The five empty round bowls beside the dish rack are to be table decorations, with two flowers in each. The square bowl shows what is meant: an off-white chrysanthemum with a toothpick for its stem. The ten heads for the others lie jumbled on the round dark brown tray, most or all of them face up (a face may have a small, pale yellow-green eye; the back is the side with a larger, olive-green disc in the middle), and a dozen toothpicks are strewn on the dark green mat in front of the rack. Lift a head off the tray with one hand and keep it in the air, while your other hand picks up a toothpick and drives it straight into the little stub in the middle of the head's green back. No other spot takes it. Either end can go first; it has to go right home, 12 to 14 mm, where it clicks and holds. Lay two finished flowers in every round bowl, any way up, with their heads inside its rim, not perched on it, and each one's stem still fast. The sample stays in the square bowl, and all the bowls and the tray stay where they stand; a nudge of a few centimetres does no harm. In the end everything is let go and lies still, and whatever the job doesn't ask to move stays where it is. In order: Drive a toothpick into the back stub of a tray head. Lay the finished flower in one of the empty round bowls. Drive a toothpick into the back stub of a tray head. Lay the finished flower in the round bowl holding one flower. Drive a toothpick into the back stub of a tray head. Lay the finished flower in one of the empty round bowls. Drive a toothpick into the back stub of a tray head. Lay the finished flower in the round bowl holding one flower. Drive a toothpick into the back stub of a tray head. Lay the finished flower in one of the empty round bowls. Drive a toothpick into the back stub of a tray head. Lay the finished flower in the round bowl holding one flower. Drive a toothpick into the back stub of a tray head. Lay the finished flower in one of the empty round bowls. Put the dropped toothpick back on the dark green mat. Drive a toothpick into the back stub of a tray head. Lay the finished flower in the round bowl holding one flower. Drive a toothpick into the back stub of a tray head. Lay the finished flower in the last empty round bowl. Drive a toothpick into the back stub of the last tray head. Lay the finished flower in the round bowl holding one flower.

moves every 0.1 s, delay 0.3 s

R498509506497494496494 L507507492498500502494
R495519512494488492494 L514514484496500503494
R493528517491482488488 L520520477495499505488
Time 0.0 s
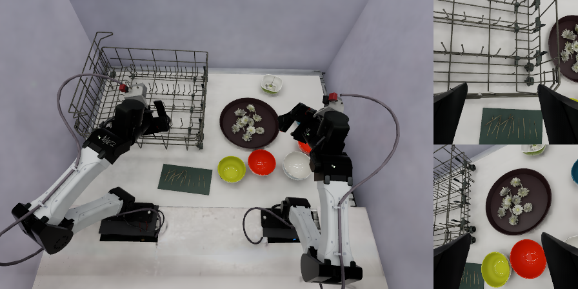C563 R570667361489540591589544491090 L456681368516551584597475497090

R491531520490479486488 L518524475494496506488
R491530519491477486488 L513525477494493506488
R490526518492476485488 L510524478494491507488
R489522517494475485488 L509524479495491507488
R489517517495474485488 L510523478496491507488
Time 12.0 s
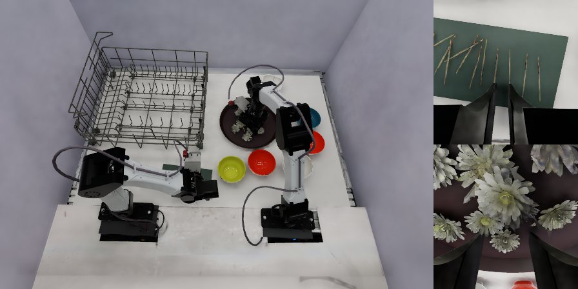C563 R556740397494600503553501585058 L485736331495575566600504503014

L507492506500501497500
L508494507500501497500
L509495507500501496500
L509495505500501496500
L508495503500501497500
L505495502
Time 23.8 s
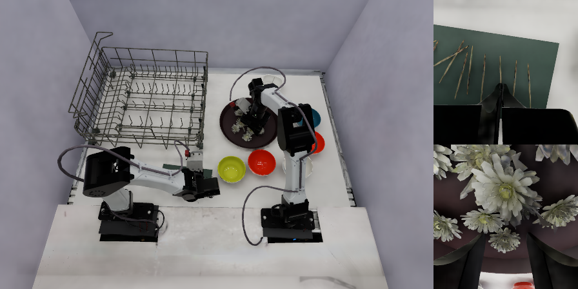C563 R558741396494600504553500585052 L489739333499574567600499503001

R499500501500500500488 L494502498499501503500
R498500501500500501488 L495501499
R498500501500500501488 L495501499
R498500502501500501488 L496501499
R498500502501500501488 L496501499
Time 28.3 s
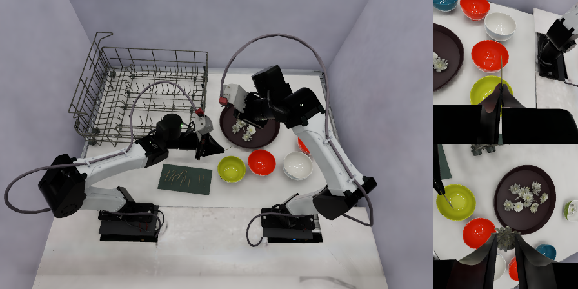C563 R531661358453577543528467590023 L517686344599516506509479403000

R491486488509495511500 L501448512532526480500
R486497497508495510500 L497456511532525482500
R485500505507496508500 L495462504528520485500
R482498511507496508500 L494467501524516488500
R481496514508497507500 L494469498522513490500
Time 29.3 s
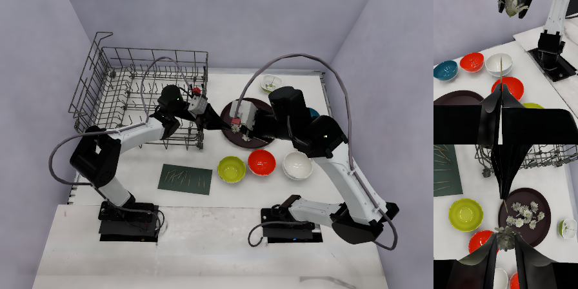C563 R530657347437563546525460588023 L520672356594494467468516406001

R488493512507498505500 L497477504514505494500
R490492510506498505500 L497479502512504494500
R491490509506499505500 L497480501510503495500
R493490508505499504500 L498481501509502495500
R494491507505500503500 L498481502508501496500
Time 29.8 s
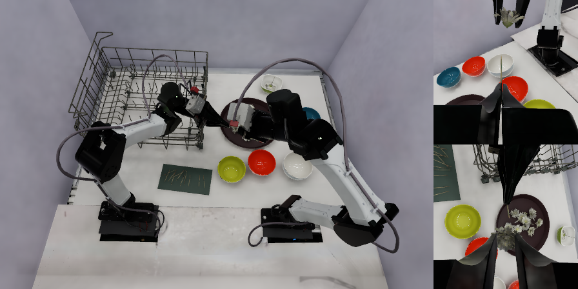C563 R527659348434559546523458588023 L519672357592494461463523410001

R495491507505500503500 L498481502508501496500
R495490507505500503500 L498483502507501496500
R496492507504500503500 L498489500504501497500
R497494504503500502500 L499494498
R498497503 L500497498
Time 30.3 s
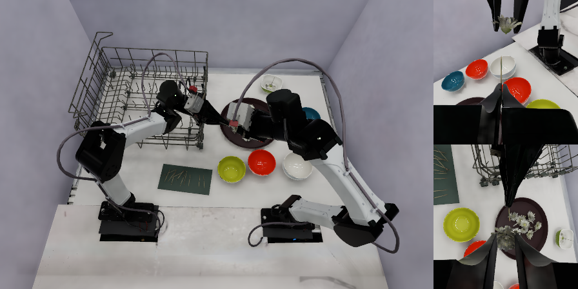C563 R526658349433557547524456587023 L519669358591494459462529412001

hold
hold
R501502500
R501502499
R501502499
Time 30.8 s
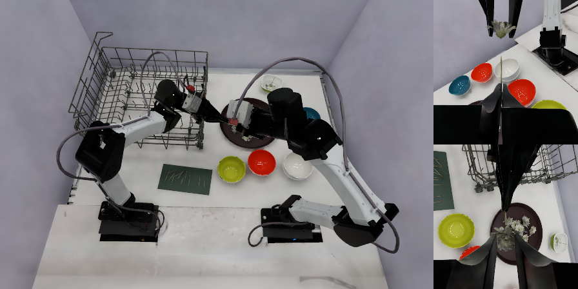C563 R525656351431554549525454585023 L518667358590493458462534414001

R501502499
hold
hold
hold
hold
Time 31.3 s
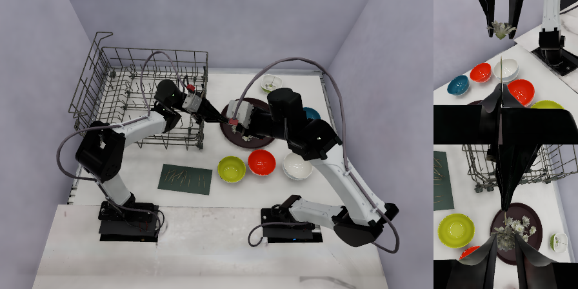C563 R525656351431554549524454585023 L518667358590493458462533414001

R502500500496506504500
R503500501492512509500
R503500501489517514500
R503498503488521517500
R503495505488523519500
R503493507488524520500
R502493507488524520500
R502494507487524520500
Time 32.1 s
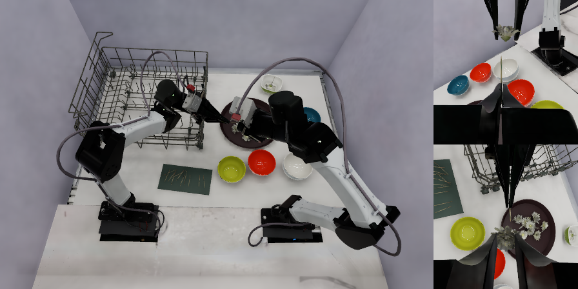C563 R526658350432553552538465586023 L518667358590493458462533414001

R502494507487524520500
R502494507487524520500
R502495507488525520500
R502495508488525521500
R502496508488525521500
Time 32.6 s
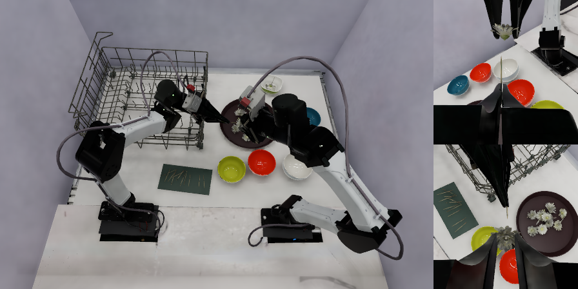C563 R527657350437548560564488576023 L518667358590493458462533414001

R501496508488524521500
R500496508488524521500
R500496508488524521500
R500497507488524520500
R500497507489524520500
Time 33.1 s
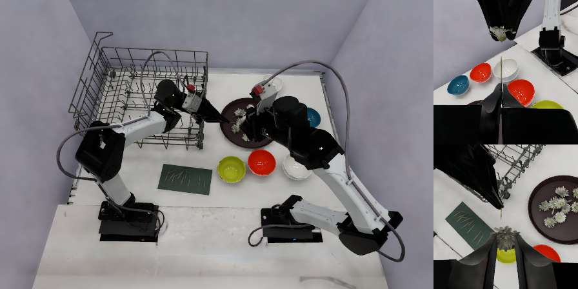C563 R529658352445546569582514556023 L518667358590493458462533414001

R500497506492519515500
R500497506495513510500
R500496505498508506500
R500497505500505504500
R500497504500504503500
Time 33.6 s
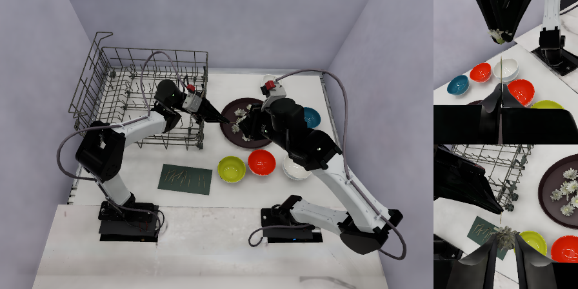C563 R529658353453546575587536533023 L518667358590493458462533413001

R500497504501504502500
R500497504501503502500
R499497503
R499498502
hold
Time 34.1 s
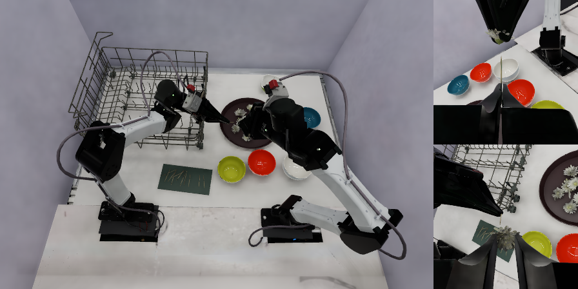C563 R529658353455546576587540528023 L518667358590493458462533413001

hold
hold
hold
R497502500498499499500
R494503500496498498500
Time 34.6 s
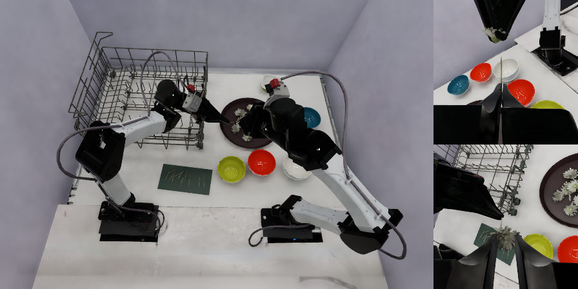C563 R529657354455544578587541527023 L518667358590493458462533413001

R491503500495497498500
R490500498494496498500
R493495495496496500500
R496492493498497501500
R499492492499497501500
R499493493499498501500
R500493493
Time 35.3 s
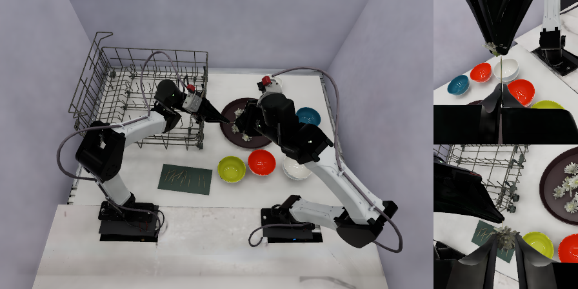C563 R526660356456550575588539526023 L518667358590493458462533413001

R500493493
R500495494
R500498496
R500499498
hold
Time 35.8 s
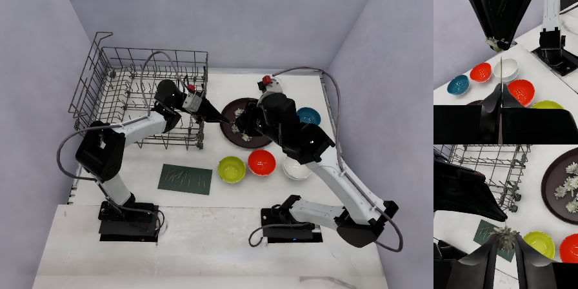C563 R526658355455550574588540527023 L518667358590493458462532413001

hold
hold
hold
hold
R499500502
